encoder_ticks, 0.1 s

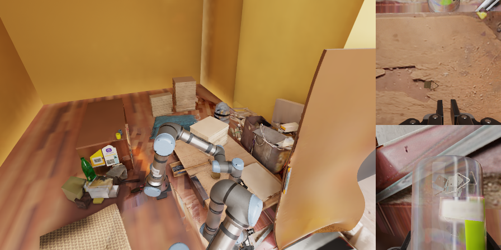R joints -65 -132 -145 45 90 124, 488 -219 -54, 55 26 -80, -84 22 -50, 77. L joints -112 -105 -105 -60 90 62, 464 -20 117, 0 0 -100, -99 -10 0, 13. Camera -69 -676 1210, 26 80 -54, 95 -30 0
1312,543,397,2555,3072,3456,77,777,850,853,1369,3075,2758,13

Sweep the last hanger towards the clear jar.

1312,543,397,2555,3072,3456,36,813,828,813,1430,3075,2828,13
